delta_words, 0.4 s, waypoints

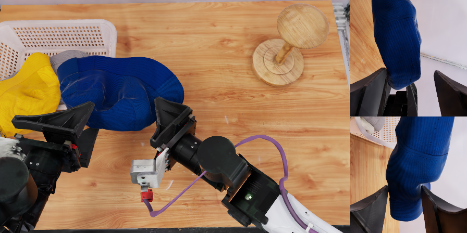R -36 565 176, -78 23 58, 2 -92 38, 48. L -160 505 141, 16 38 91, 8 -92 37, 70. Camera 823, 0 96 28, 100 0 0

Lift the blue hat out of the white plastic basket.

R right 3 up 4 away 3 tipnear 3 tipleft 2 close 44 L right 20 up 16 near 43 tipaway 8 cw 11 tipright 3 open 1
